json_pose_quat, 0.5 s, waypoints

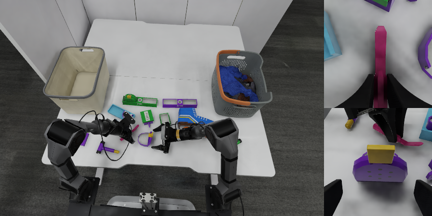R 259 6 39, 1 87 -50, 100 -1 0, 90. L 295 146 17, 30 -30 -91, -71 -71 0, 14. Camera -98 -29 973, 51 1 -86, 5 -100 2
{"right": {"position": [0.259, 0.006, 0.039], "rotation": [0.352, -0.614, -0.611, -0.356], "gripper": 0.090}, "left": {"position": [0.295, 0.146, 0.017], "rotation": [0.083, 0.902, -0.375, 0.200], "gripper": 0.014}}

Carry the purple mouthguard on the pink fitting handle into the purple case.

{"right": {"rotation": [0.353, -0.616, -0.608, -0.355]}, "left": {"position": [0.280, 0.159, 0.044], "rotation": [0.084, 0.901, -0.374, 0.201], "gripper": 0.000}}
